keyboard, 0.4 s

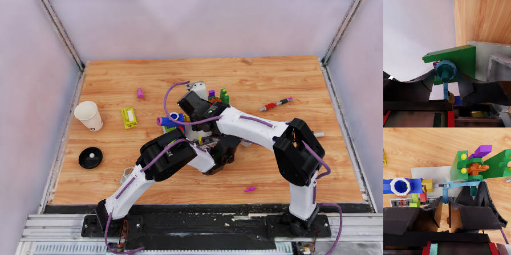R -3 838 526, -12 74 67, 97 -5 22, 14. L 73 863 575, 13 9 99, -19 98 -6, 58. Camera 955, -3 86 51, 100 4 0

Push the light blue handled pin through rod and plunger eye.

R> r2 s1 i1 l3 x14 L> a1 w2 x41
